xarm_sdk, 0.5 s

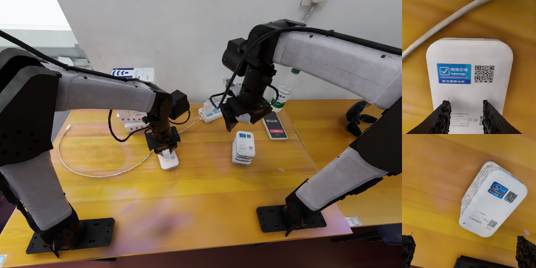R 240 -171 177, -1 -1 -100, 30 -95 1, 85. L 240 73 34, -1 -1 -100, 31 -95 0, 29. Camera -90 2 553, 62 -10 -78, -8 -99 6
right.set_servo_cartesian([239.9, -170.8, 177.1, 179.7, 0.7, 17.6])
right.set_gripper_position(770)
left.set_servo_cartesian([239.8, 73.2, 34.1, 179.9, 0.9, 17.8])
left.set_gripper_position(261)

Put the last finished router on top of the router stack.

right.set_servo_cartesian([240.2, -168.5, 176.1, 179.8, 0.7, 17.5])
right.set_gripper_position(780)
left.set_servo_cartesian([237.9, 100.8, 89.3, 179.9, 0.4, 18.4])
left.set_gripper_position(310)
